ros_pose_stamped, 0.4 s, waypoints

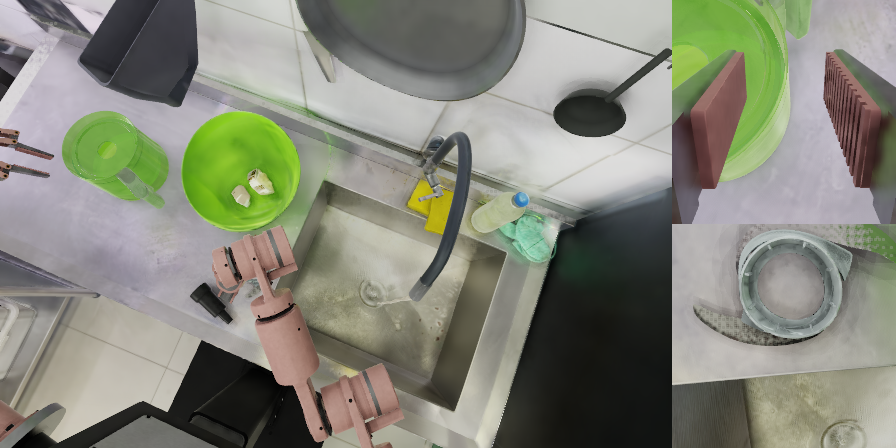R 350 81 344, 2 17 -99, 99 -11 0, 81. L 382 510 478, 20 -57 -79, -94 -33 1, 31. Camera 357 -134 1175, 19 8 -98, 38 -92 0
right_pose: {position: {x: 0.3502, y: 0.0807, z: 0.3437}, orientation: {x: -0.742, y: -0.665, z: -0.064, w: 0.058}}
right_gripper: {position: 0.0807}
left_pose: {position: {x: 0.3821, y: 0.5099, z: 0.4784}, orientation: {x: 0.774, y: -0.546, z: 0.260, w: 0.187}}
left_gripper: {position: 0.0312}

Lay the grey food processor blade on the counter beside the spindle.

right_pose: {position: {x: 0.3504, y: 0.0787, z: 0.3690}, orientation: {x: -0.744, y: -0.662, z: -0.066, w: 0.059}}
right_gripper: {position: 0.0810}
left_pose: {position: {x: 0.3822, y: 0.5102, z: 0.4783}, orientation: {x: 0.775, y: -0.546, z: 0.260, w: 0.187}}
left_gripper: {position: 0.0326}
